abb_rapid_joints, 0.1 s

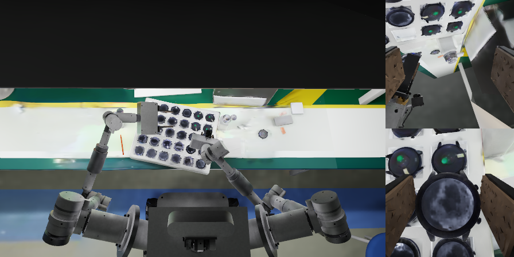R joints 122 -121 -111 -97 -24 99 54, 399 -62 126, 57 -8 -82, -24 -97 -7, 47. L joints 64 106 -89 -100 -53 79 -113, 466 121 192, 18 -82 -54, 95 1 31, 64. Camera 13 31 1369, 32 -2 -95, 0 -100 2
T_ROB_R: MoveAbsJ [122.2,-120.7,-111.3,-96.9,-23.6,99.2,54.0], vmax, fine, tool0;
T_ROB_R: g_MoveTo 47.5;
T_ROB_L: MoveAbsJ [64.5,106.1,-88.7,-100.2,-52.6,78.6,-113.1], vmax, fine, tool0;
T_ROB_L: g_MoveTo 64.4;

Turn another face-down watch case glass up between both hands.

T_ROB_R: MoveAbsJ [123.7,-119.3,-113.6,-93.3,-23.0,98.7,54.3], vmax, fine, tool0;
T_ROB_R: g_MoveTo 35.1;
T_ROB_L: MoveAbsJ [64.2,106.1,-88.7,-100.1,-52.5,78.7,-113.5], vmax, fine, tool0;
T_ROB_L: g_MoveTo 63.5;
